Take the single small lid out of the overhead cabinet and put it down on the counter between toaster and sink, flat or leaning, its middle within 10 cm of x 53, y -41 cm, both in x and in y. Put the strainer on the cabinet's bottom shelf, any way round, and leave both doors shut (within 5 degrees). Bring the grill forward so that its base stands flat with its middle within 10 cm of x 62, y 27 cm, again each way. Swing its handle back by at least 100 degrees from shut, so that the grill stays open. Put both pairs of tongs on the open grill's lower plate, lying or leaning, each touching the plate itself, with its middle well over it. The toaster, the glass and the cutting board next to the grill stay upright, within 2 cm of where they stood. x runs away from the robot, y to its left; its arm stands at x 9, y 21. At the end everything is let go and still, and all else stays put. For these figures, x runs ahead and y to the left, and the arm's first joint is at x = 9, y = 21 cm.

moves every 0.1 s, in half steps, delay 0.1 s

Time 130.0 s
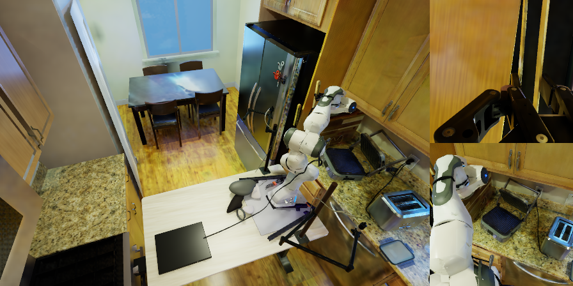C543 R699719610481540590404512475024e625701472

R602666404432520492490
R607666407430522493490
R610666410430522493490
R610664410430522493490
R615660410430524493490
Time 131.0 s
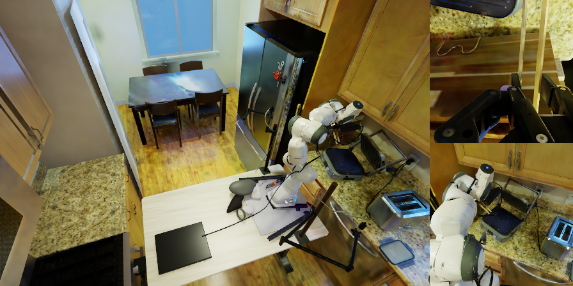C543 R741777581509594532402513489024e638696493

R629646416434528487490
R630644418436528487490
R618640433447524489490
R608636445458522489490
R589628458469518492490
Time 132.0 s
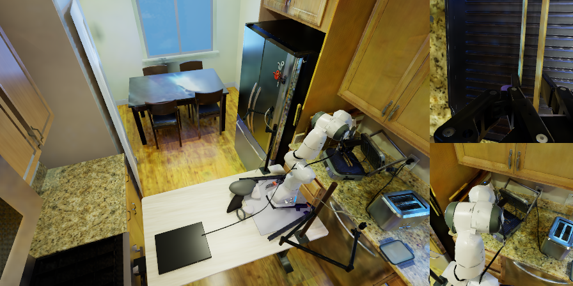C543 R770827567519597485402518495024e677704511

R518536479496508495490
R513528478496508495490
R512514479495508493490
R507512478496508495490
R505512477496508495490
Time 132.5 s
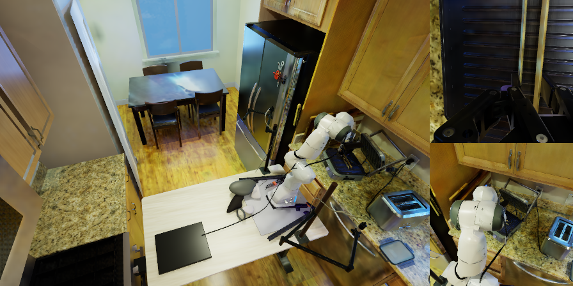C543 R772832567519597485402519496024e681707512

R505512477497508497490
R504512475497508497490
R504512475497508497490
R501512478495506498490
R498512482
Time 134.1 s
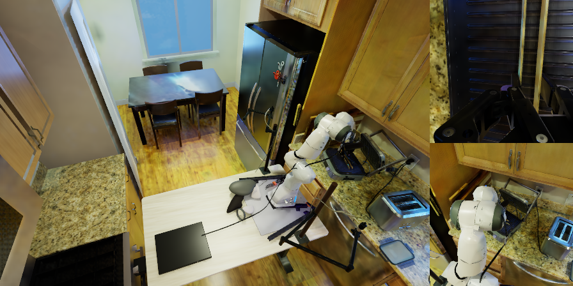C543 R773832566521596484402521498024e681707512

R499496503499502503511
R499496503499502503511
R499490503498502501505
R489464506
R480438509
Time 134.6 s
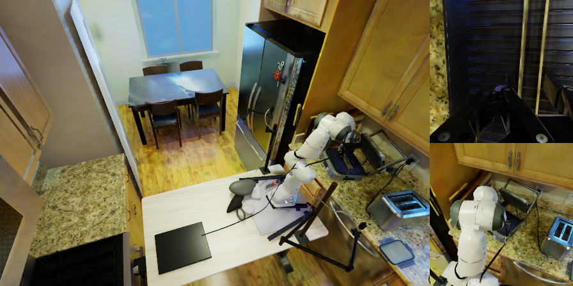C543 R773832567521596484402521498035e680706512

R462402513503500503500
R445370513506500504500
R406344510522492509500
R371330508539486514500
R340328497550480516500
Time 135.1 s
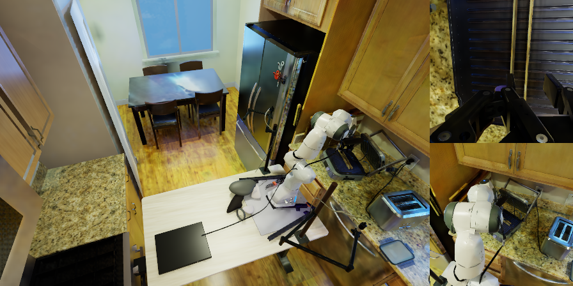C543 R766816574517598496401517500035e669702508

R323328486557478516500
R316334483560476515500
R312338486562476514500
R313344500564476513500
R314348515564474513500
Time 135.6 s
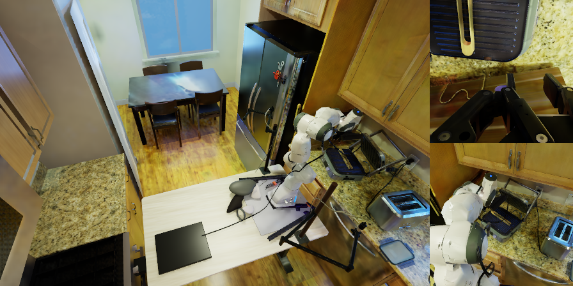C543 R739787576503594535400506494035e639696494

R321358534564474513500
R326364549562474512500
R337374566559476511500
R345382578557478512500
R358392591555478510505
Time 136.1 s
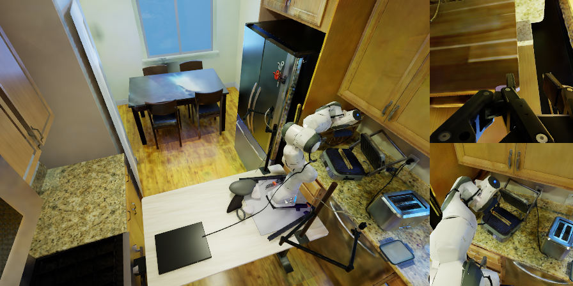C543 R712762588490574567401500485035e621700478

R369400597550478510505
R389412593544482505506
R406422588539486503500
R427438570532488499500
R442448557525490500500
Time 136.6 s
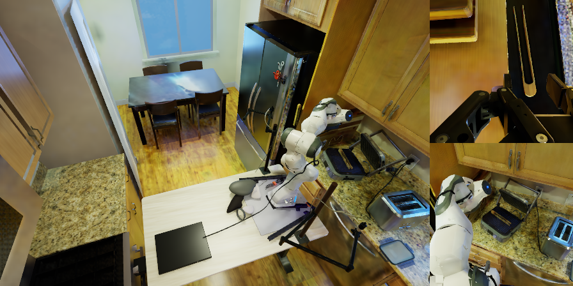C543 R692748606478553582403496476042e621702471

R463462534518492496500
R478472521513494495500
R485476512511496494500
R488478508508496493500
R488478508508496493500
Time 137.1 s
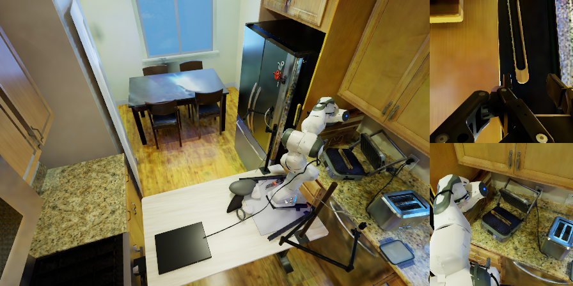C543 R689746609476549584403496474042e622702470

R487478507508496493500
R487480507506496494500
R492484503504498494500
R496490499
R499494496
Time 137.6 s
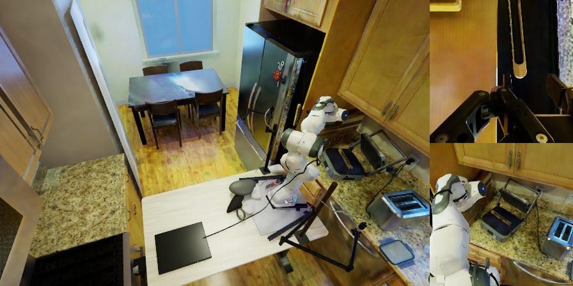C543 R688744611476547585404500472042e621702470

R501500496
R501502496
R501504496
R501506496
R501506496
R499506496
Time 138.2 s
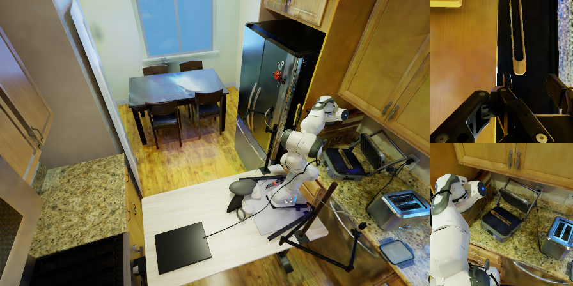C543 R688743610476547585404501473042e621702470

R499504498
hold
hold
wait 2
R492520524500498500500
R483540548501496497500
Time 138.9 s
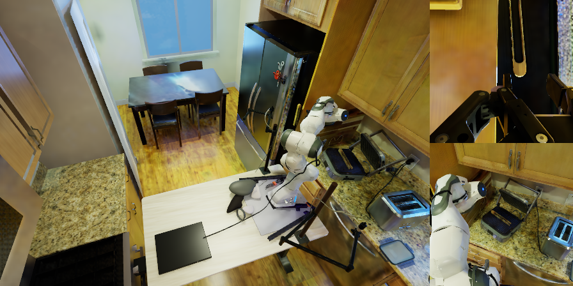C543 R687744610476547585404501473042e621702471

R475566579502494493500
R470584602501492491500
R469586611499490492500
R472582612500492494500
R480562605501494496500
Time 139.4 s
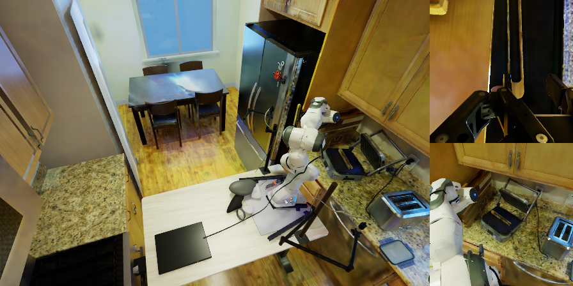C543 R681759625476547585405506469042e627699479

R484546599
R488532587
R490524580
R494514560
R496506544
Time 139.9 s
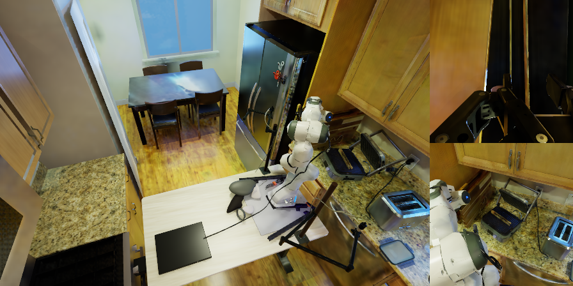C543 R678765636475547585405507469042e634696488

R501500532
R500496523
R499496522
R498498518
R498502513500498500460
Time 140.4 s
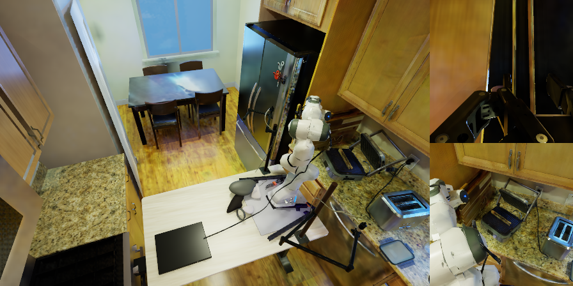C543 R678765639475547585405507468042e636696491

R501504510500498500460
R503502503500500500460
R503502501500500500470
R499498498500500500475
R497498499500500500475
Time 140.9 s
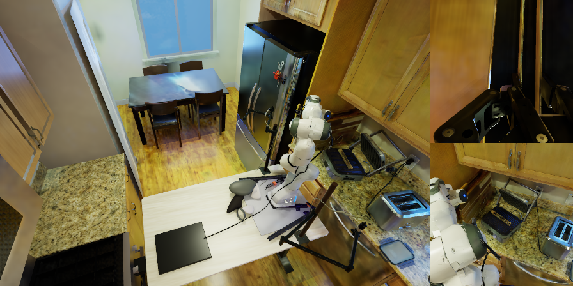C543 R678766640475547585406507468025e637696492

R497498499500500500475
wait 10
R503498480
R512498462
R524490426
R538484391
R550482353494498500490
R555478332490500501490
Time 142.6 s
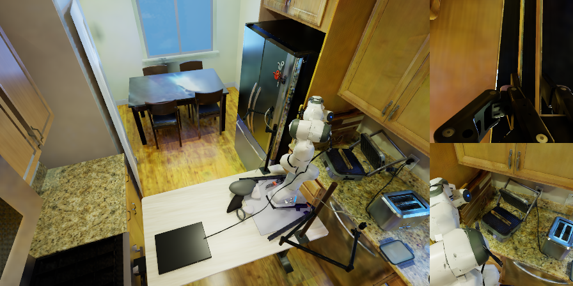C543 R684763631476547585406509468025e634697486

R557486314479504501490
R558496305470506500490
R567518306457512498490
R578534309447516495490
R598566334432520494490
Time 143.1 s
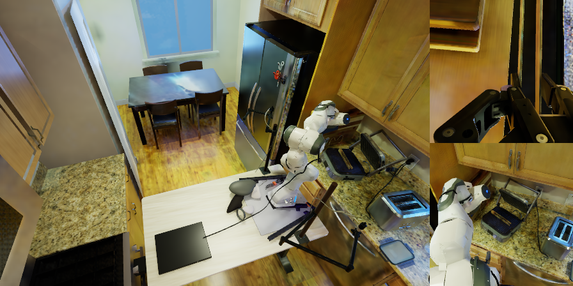C543 R699760599481562576405507470025e624700475

R616592355421524492490
R631616392411526494490
R643632424406528493490
R653642446402528494490
R660646456402528494490
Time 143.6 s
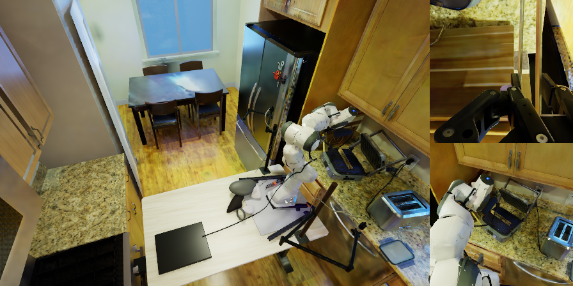C543 R721779577498594535402504483025e627699486

R667644462406530493490
R668642464410530492490
R651640470426526494490
R634638476439524496490
R610630480458520500490
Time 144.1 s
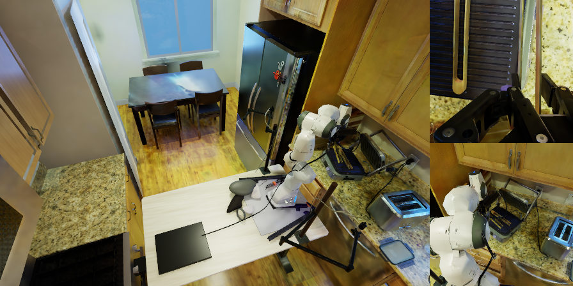C543 R749808571508597479400507494025e659699507

R589620483471516502490
R562600484482512502490
R543582483487510500490
R527564482491508499490
R520556484495508498490
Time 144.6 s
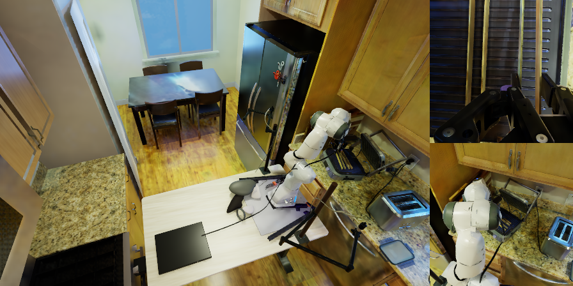C543 R756824571506595470400505497025e677705514

R516552486497506497490
R514552485497506497490
R513542483497506497490
R511532483497504497490
R511520483
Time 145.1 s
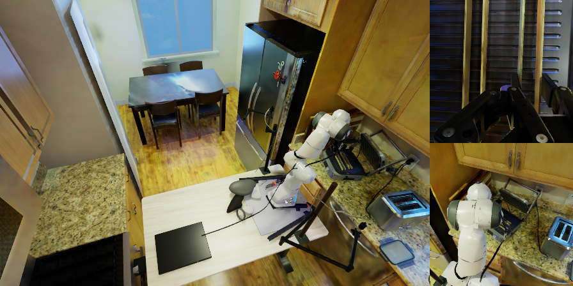C543 R757831571506595470400505498025e681708516

R510514481
R510512481497506497490
R510512481497506497490
R507512485
R505510490
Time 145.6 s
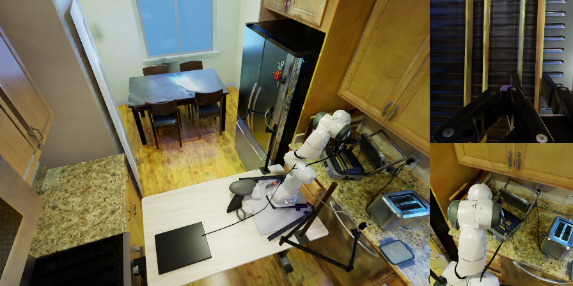C543 R758832570506595469400507499025e682708516

R500506494
R498506494
R499506496
R499506496
R499506496
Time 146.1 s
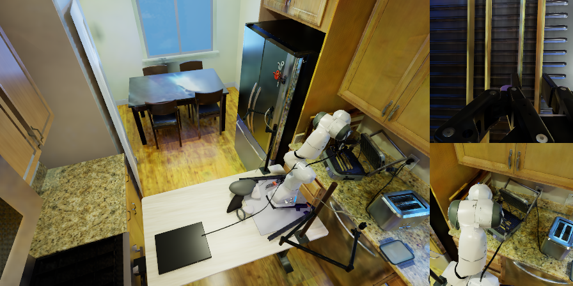C543 R759832569507595469400507500025e682708516

R499506496
R499506496
R499506496
R499506496
R499506496
R497500499501500502514
R497496499501500502510
R498494501501500502510
R499490503501500502505
R491464512
